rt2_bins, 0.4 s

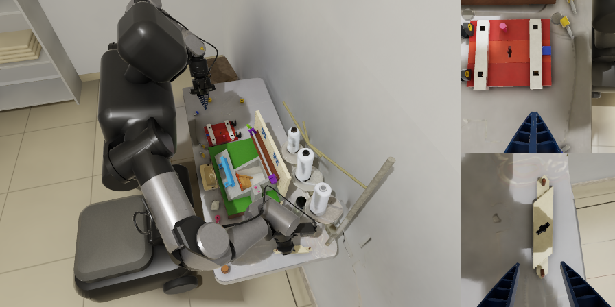R 383 -395 67, 25 -4 -97, -13 -99 1, 44. L 223 340 111, 3 -50 -87, -100 -5 -1, 0. Camera 115 -677 1085, 14 58 -80, 97 -23 0

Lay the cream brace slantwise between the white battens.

0 128 125 126 126 128 124 141 128 128 128 128 128 128 255
